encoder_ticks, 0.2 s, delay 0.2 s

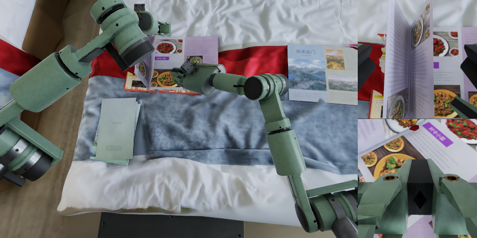R joints 141 -94 -90 -52 40 61 -42, 667 4 43, 44 63 -64, 82 -58 -1, 0. L joints 12 102 -47 -41 -23 83 -56, 740 86 162, 53 2 -85, 3 -100 0, 75. Camera 302 -70 734, 27 7 -96, 7 -100 -6
3654,982,1027,1456,2504,2736,1567,0,2180,3205,1514,1582,1786,2995,1415,75

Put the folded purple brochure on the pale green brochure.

3651,980,1025,1456,2500,2734,1569,0,2197,3203,1518,1577,1796,2984,1411,75
